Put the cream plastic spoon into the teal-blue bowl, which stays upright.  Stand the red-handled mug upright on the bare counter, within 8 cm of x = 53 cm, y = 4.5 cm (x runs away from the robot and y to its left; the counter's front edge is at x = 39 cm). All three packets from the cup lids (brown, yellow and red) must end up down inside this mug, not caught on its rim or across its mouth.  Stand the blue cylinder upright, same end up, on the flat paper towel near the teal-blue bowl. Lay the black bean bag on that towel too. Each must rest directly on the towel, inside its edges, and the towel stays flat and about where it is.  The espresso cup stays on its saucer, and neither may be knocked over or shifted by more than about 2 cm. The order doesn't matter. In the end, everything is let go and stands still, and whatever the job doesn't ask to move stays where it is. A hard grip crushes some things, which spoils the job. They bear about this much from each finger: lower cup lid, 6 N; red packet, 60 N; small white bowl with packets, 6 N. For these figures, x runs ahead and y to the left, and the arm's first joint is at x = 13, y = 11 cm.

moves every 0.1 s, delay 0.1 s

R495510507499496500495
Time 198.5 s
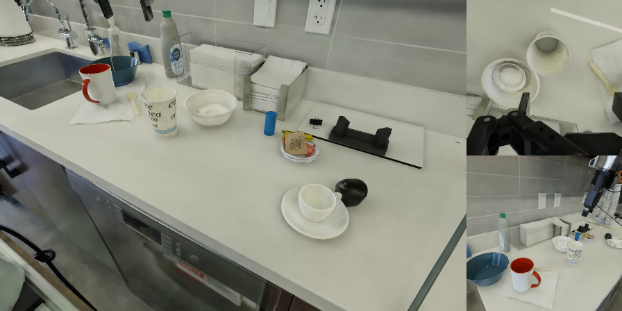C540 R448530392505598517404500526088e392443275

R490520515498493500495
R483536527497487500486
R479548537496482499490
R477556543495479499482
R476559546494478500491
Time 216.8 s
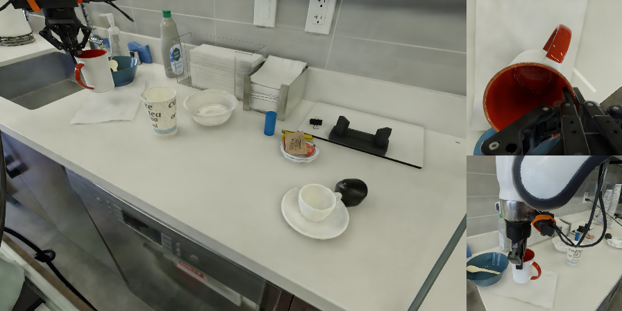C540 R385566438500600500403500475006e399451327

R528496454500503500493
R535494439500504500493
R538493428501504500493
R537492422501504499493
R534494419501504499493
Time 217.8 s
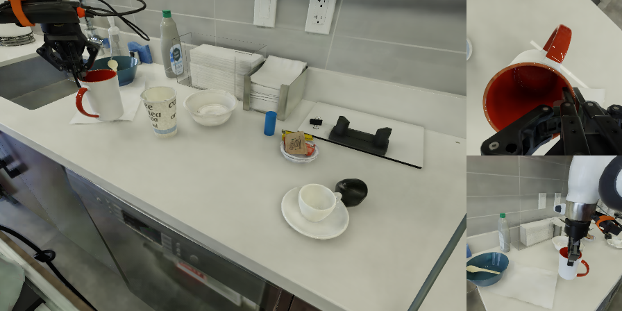C540 R409566392500600497401499485006e398442291

R537495429503504500493
R542495432503504500493
R551496440502504499493
R558496446502504498493
R564497454501504498493
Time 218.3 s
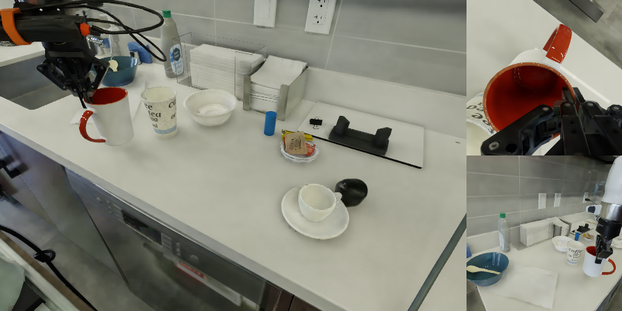C540 R424567371499600499400499492006e394443272

R567497460500503499493
R571499476499503499493
R574501490499503499493
R570506511498503499493
R568511527498503499493
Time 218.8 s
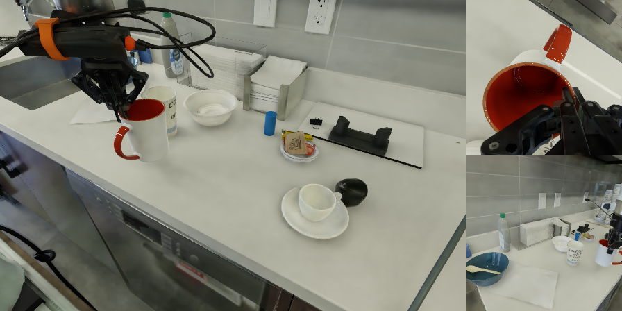C540 R449566359499600503400499499006e394444270

R550521526496502499493
R534529520496501499493
R519531513496500500493
R511527508
R508517507
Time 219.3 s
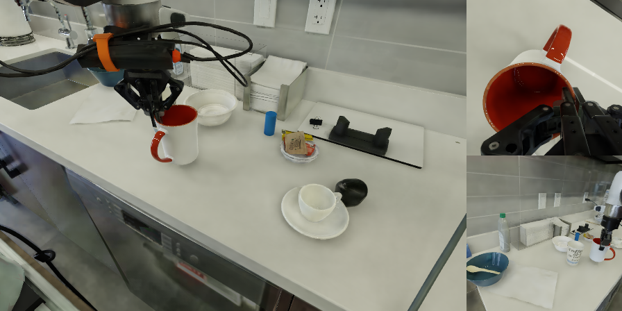C540 R460575364500600500400500501006e402442284

R508508507
R507502507
R507499507
R506499506
R506499506
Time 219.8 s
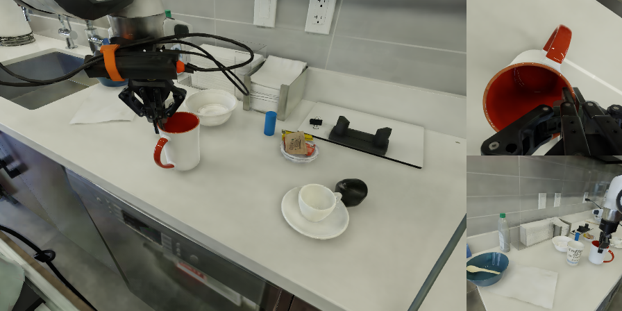C540 R461577365500600500400500501006e404441288

R505500505500500500528
R503501504500500500528
R501501502499500500528
R499503499499500500519
R497505496499500501510
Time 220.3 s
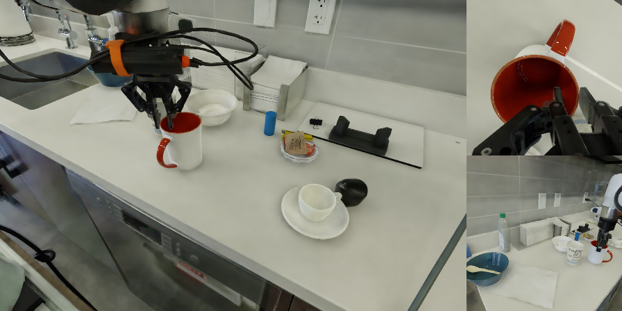C540 R462575367500600501400500500033e405441289

R497505496
R498503497
R498502498
R498500498
R498500499
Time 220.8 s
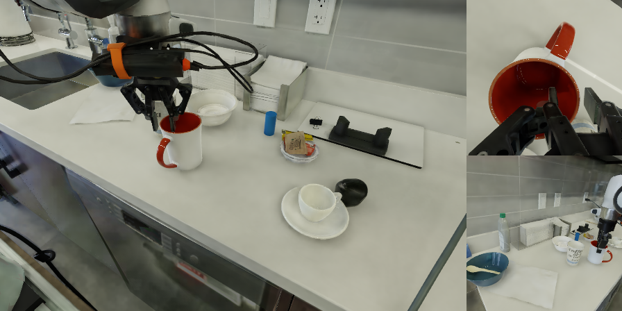C540 R462577366500600500400500500035e405442289

R498500499
R498499499
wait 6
R499484500
R500469499
R510457504499503500500
R521450508499505500500
R541464517498507499506
R557483522498509500506
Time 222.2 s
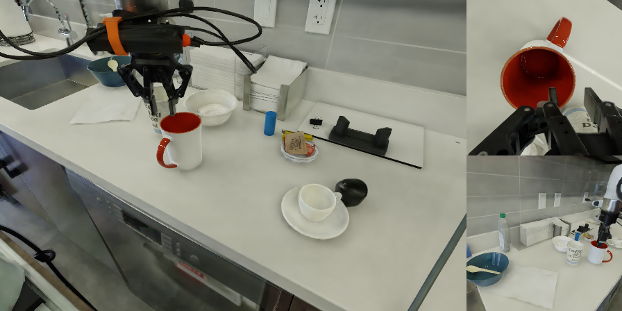C540 R465564369500600503400500502035e404442286

R568501526497510500508
R574513529495509501500
R578520532494508501505
R579523535494508501500
R579526536494508501511
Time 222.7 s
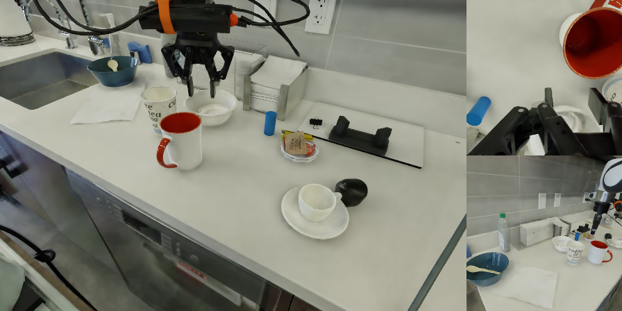C540 R488562378501600504401500514046e412444300

R578528536495507501508
R577532535495507501507
R575535534495507502500
R568536531495506502500
R562536529496505502500
